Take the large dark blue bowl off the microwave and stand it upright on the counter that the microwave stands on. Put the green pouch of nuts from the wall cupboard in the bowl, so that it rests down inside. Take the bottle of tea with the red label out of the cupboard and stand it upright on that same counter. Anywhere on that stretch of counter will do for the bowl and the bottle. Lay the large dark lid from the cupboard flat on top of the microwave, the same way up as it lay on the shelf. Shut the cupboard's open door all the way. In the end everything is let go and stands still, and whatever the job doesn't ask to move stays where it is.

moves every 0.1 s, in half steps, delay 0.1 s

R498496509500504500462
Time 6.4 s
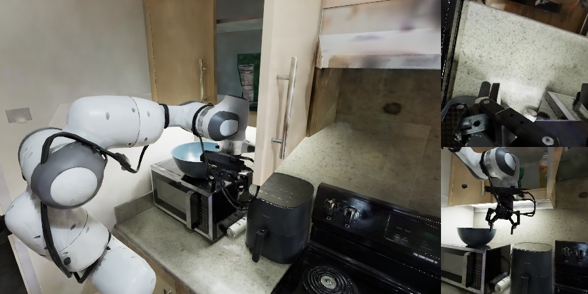C520 R504618436490599499410491542088e425549355

R497494519502506499462
R492486546504514499465
R491480563506522500476
R486470589508530500485
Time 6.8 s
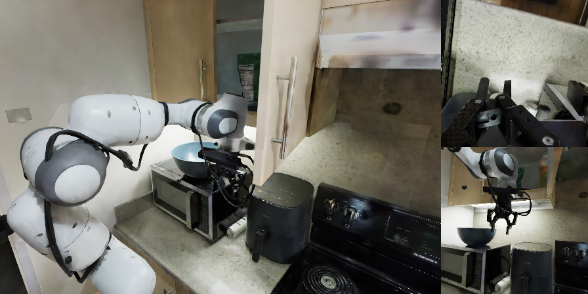C520 R503615445490599503415490551055e426548357

R483466602508536500495
R479466616509538502500
R479466618511540501500
R477472619513540501500
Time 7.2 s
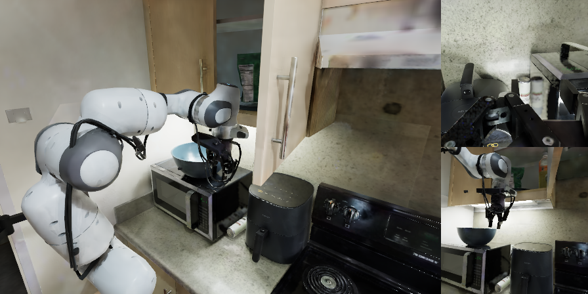C520 R499608468492599513433485573050e429547365

R468476617513540503500
R463486614514540504500
R464494610516538504500
R467500590514530504500
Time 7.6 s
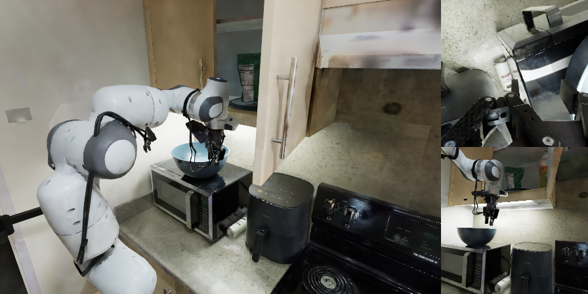C520 R491605493495597525458475587050e432547373

R472500572511524503500
R485498544507516502500
R490498530504510501500
R497498511
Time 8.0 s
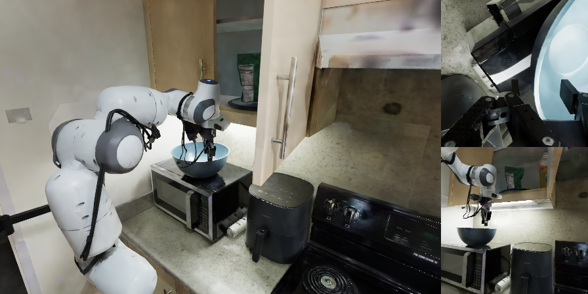C520 R487605503497595531471469591050e433547376

R501498504
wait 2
R501506502
R499512504
R499530511
